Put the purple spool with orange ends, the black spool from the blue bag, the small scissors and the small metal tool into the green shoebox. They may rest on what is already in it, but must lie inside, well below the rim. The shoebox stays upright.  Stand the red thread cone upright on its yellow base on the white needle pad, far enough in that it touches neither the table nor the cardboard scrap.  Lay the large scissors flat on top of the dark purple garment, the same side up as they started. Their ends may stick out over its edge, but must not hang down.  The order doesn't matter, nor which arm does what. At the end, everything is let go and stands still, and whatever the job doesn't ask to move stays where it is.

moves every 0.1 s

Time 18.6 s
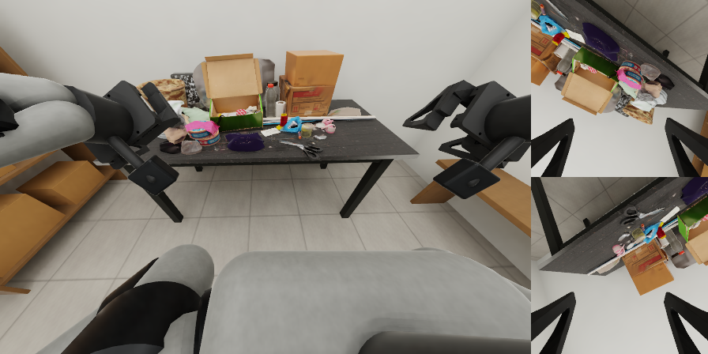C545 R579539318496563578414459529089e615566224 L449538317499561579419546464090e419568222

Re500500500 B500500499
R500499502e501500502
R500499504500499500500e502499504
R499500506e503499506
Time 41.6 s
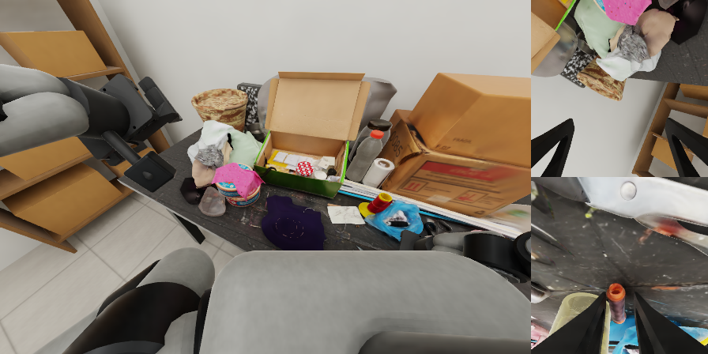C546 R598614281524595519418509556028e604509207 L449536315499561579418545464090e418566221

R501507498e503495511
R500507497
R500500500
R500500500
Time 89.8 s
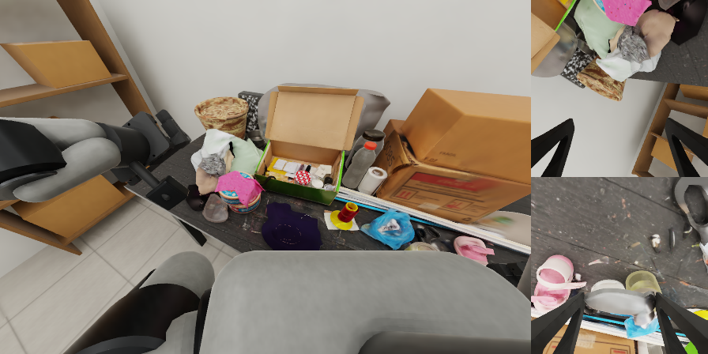C545 R624602271500599514400500501070e596495215 L451550322500561579418546464090e425575221

R489484526498501500490 L500497500
R488487527498501500490
R488486531
R487488530499500500490e516509506
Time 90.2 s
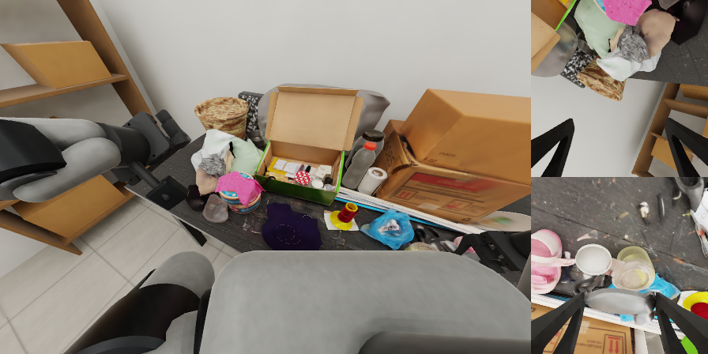C545 R618598283500599512400500503070e600496219 L451550322500561579418546464090e425575221

R485488528499501500490e516511506
R484486532
R484487530500500500490
R480490525499501500490
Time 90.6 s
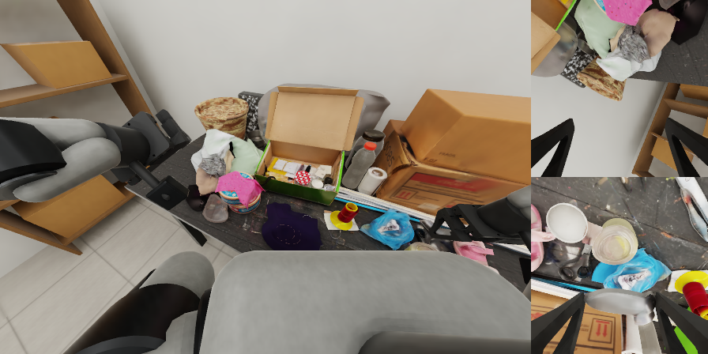C545 R612594295500599512400499506070e606499224 L451550322500561579418546465090e425575221

R477492524
R476493521498500500490
R474494520e513508516
R472495519498500500490e513510516
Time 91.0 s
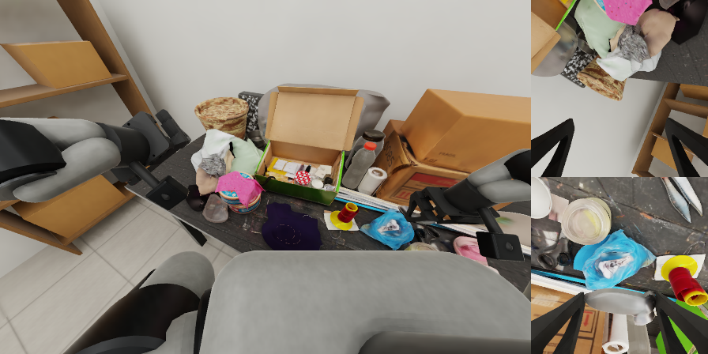C545 R601592303500600509400499508070e610501231 L451550322500561579418546465090e425575221

R474492520
R473491519500500500490
R472492519500501499490
R470494518
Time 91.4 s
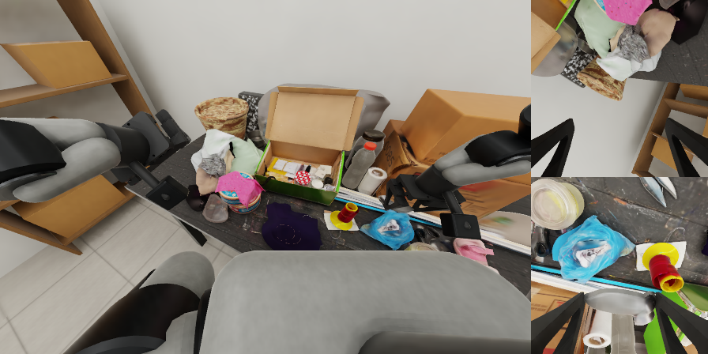C545 R591590310501600508401500510070e614504237 L451550322500561579418546465090e425575221

R468495515499500500490
R467494514
R468494512500500501490
R468494512500501501490
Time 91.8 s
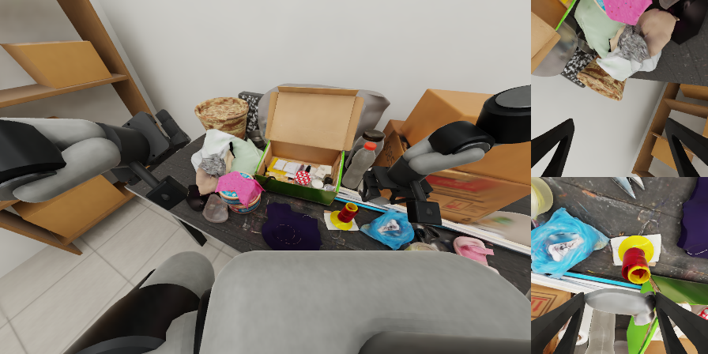C545 R577588316500600506401499512070e617507246 L451550322500561579418546465090e425575221

R468494514
R467494513500500500490
R467495514
R467495517500500500490e495504530
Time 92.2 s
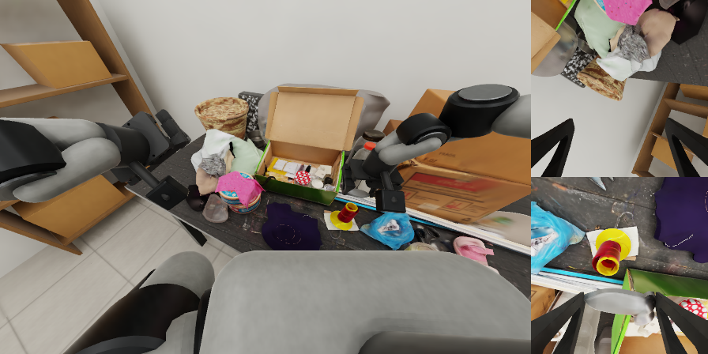C545 R564588321500600504401499514070e618512256 L451550322500561579418546465090e425575221

R468495517499500500490e492501530
R472491524502500499490
R469490527503500500490
R473496522500501500490
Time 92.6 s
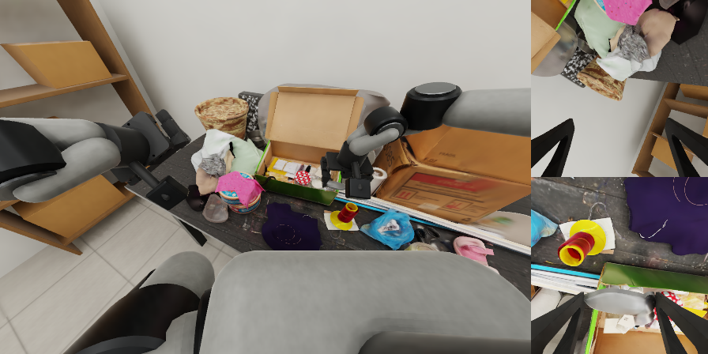C545 R552587328501600503401500516070e615515269 L451550322500561579418546465090e425575221

R472497523
R472498525500501500490
R473499524
R473499523500501501490
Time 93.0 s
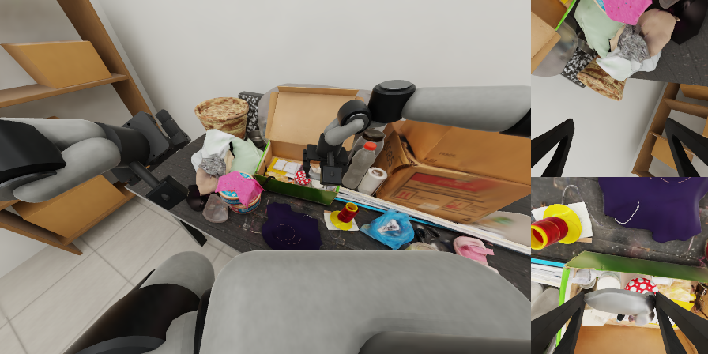C545 R542587337501600503401501517070e610519282 L451550322500561579418546465090e425575221

R472499524
R473498524500501501490e478501527
R472498523499501501490e475499526
R471496526
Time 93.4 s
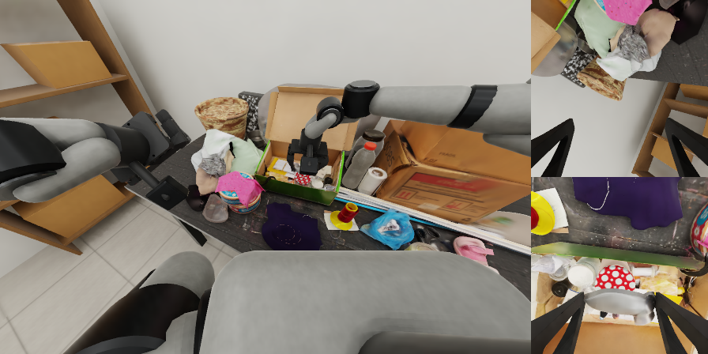C545 R532589347501600500402501520070e602522293 L451550322500561579418546465090e425575221

R471496524501501501490
R472497524
R473501524500501500490e470500521
R474502524499501500490e468498519
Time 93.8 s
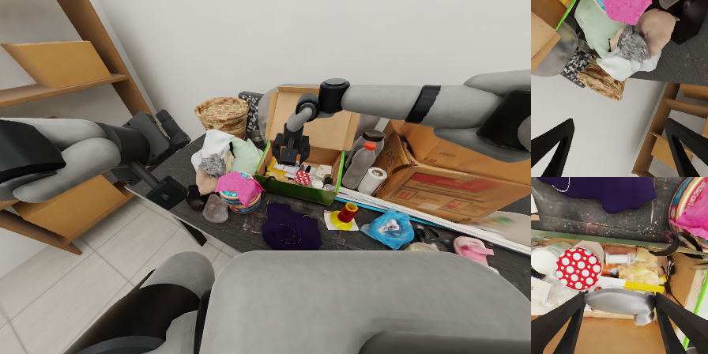C545 R522590355501600500402501522070e593525302 L451550322500561579418546465090e425575221

R475509519
R477518516501500501490
R482521514
R490526508e486508507
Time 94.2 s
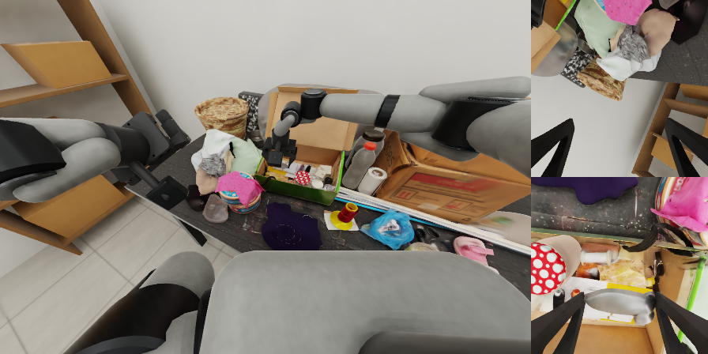C545 R513598362501600499403501523070e583529308 L451550322500561579418546465090e425575221

R496527505e491505504
R500525503
R499517504
R498511503
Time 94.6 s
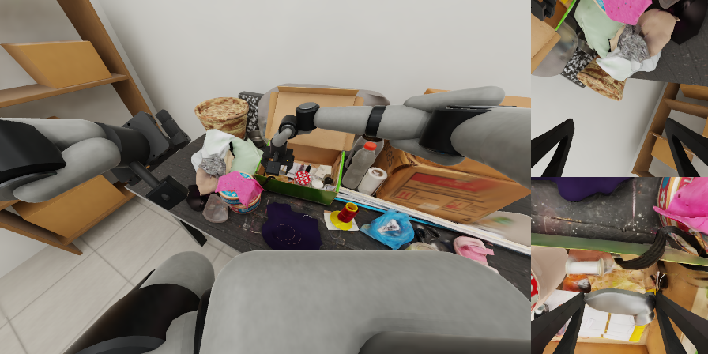C545 R513607362501600499403501522070e580532309 L451550322500561579418546465090e425575221

R500510503
R500510503
R501509503
R500507503
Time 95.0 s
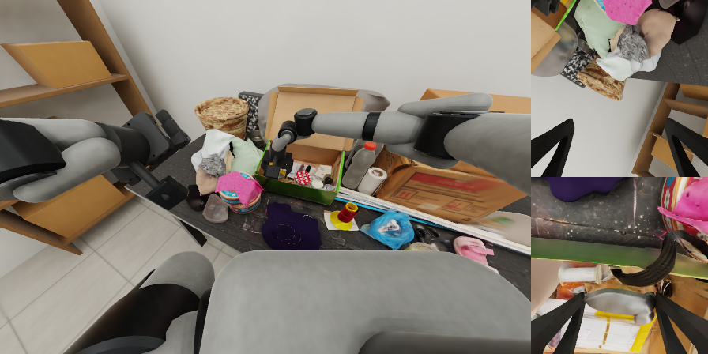C545 R513611362501600499403501523070e580535310 L451550322500561579418546465090e425575221

R500506504
R500507503
R501507503
R501505503
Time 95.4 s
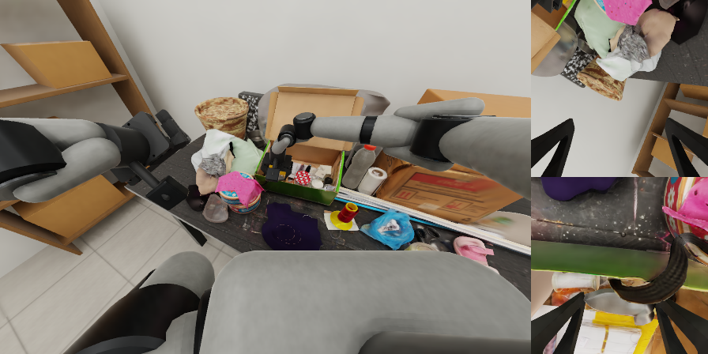C545 R513614362501600499403501523070e579536310 L451550322500561579418546465090e425575221

R501501503
R500499503
R500499503
R500499503
R501499503
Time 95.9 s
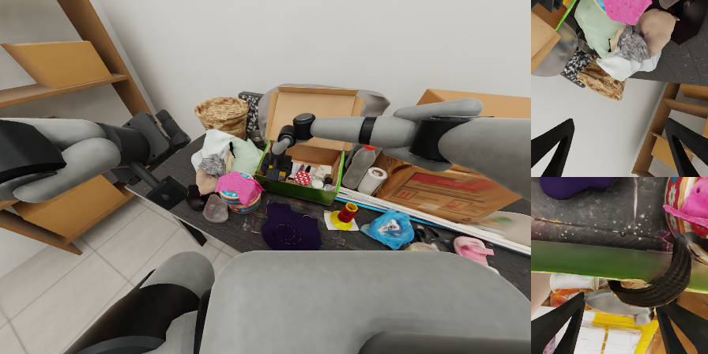C545 R513615363500600500403500523070e579536310 L451550322500561579418546465090e425575221

R501499502
R501499501
hold
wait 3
R500499500500500500514
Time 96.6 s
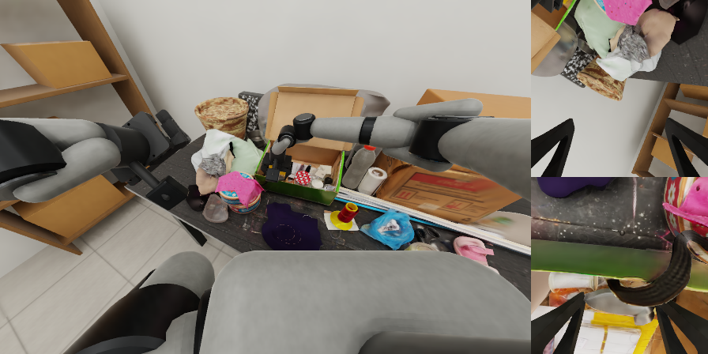C545 R512615363500600500403500523070e579536310 L451550322500561579418546465090e425575221

R500498500500500500511
R499498500500500500510
hold
hold
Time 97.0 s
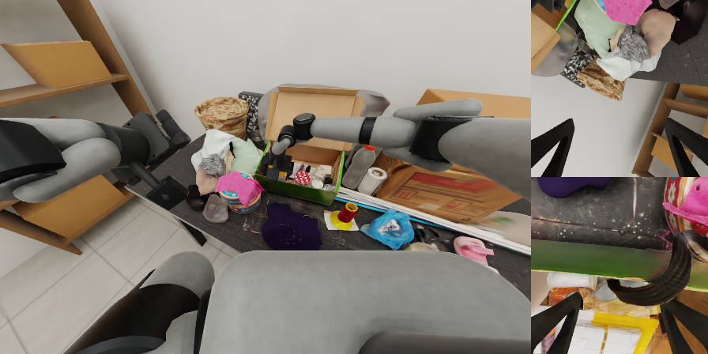C545 R512615363500600500403500523079e579536310 L451550322500561579418546465090e425575221

hold
R500485500
R501470500
R502452500
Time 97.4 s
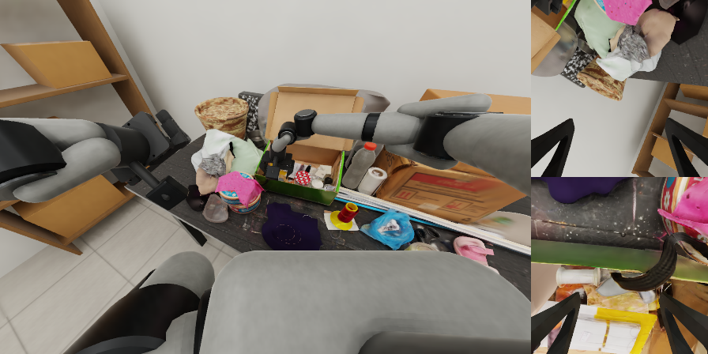C545 R513609362500600499403500523079e580533309 L451550322500561579418546465090e425575221

R502440503
R514445496501501500473
R526455488500502500473
R537474486499505499485
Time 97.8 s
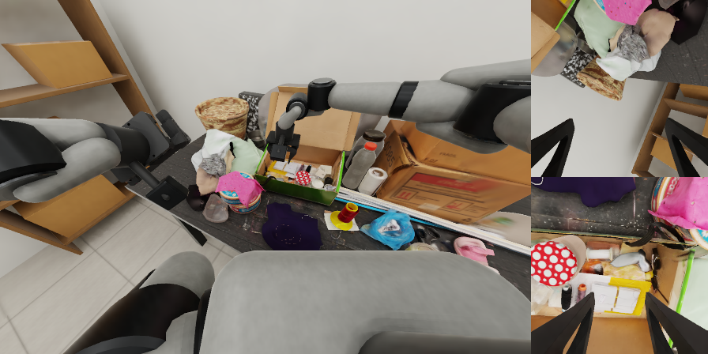C545 R518589360499600500403499525051e586522304 L451550322500561579418546465090e425575221

R539489486499506499500e523475476
R535498485499505500500e520479477
R532495486500505501500
R531493486500505501500
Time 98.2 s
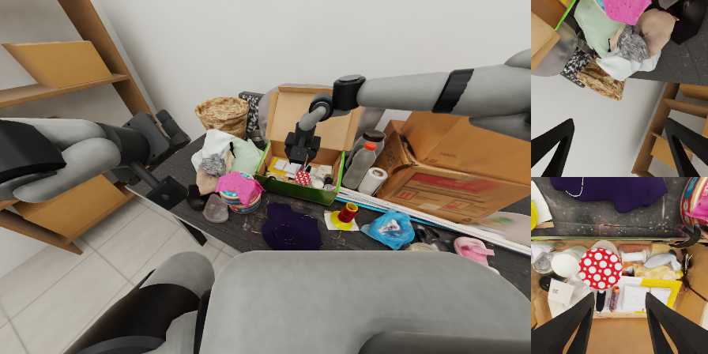C545 R532589353499600498405500532051e595516295 L451550322500561579418546465090e425575221

R532495486500505500500
R532497485499505500500
R532496484499505501500
R531496485499505501500
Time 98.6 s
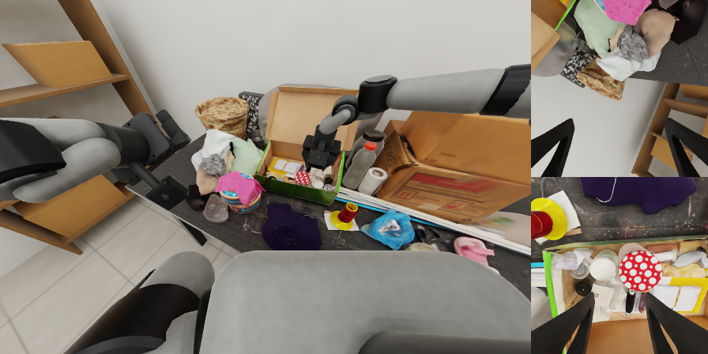C545 R545589348499600497408500539051e603512285 L451550322500561579418546465090e425575221

R532497484499504501500
R531496484500504501500
R530496484500504501500
R531496484499504501500
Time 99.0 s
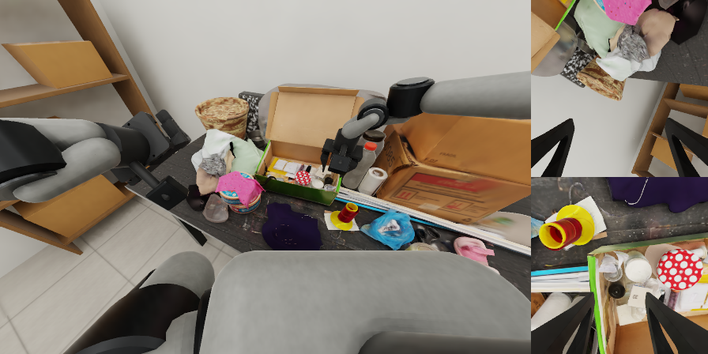C545 R558589342498600496411500545051e608510275 L451550322500561579418546465090e425575221

R532497484499504501500
R531497485500504501500
R531497484500504501500
R532497483500504500500
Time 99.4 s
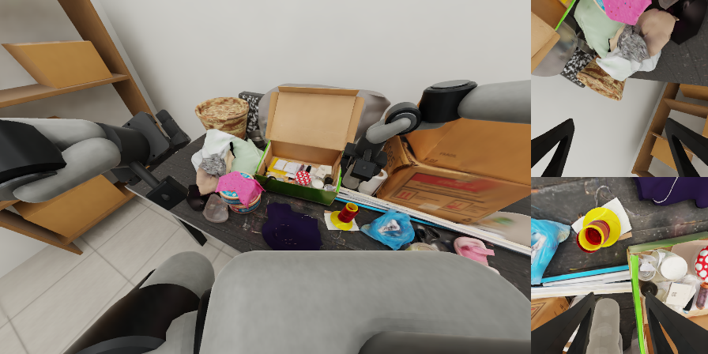C545 R570589335497600495414499551051e612508265 L451550322500561579418546465090e425575221

R531497484499504500500
R530498484499504501500
R531499484500504501500
R533500484500505500500
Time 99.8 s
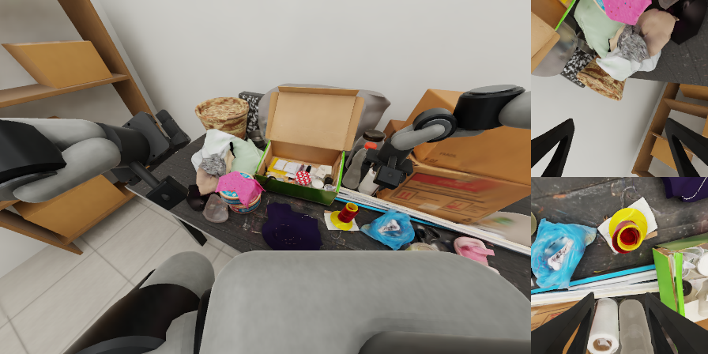C545 R582589329496600494417500556051e614507256 L451550322500561579418546465090e425575221

R533500485500505500500
R533501485500504500500
R532502484499504500500
R532503483499505501500
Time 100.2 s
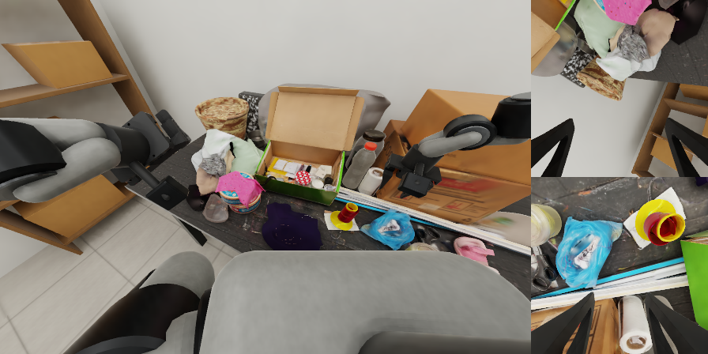C545 R595590323495600494421500561051e614507248 L451550322500561579418546465090e425575221

R532504483499505501500
R532506482499505501500
R530506482499504501500
R531506481499504501500
